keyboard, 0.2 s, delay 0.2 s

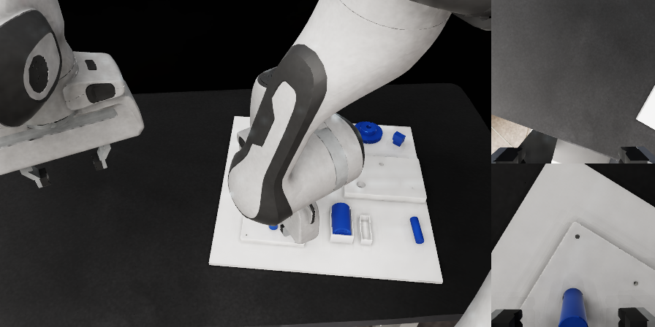R 51 658 530, 1 100 0, -45 0 89, 60. L -225 454 438, 1 100 0, 91 0 41, 58. Camera 710, 0 71 70, 100 0 0

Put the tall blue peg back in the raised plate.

R> f2 w1 x1 L> x1
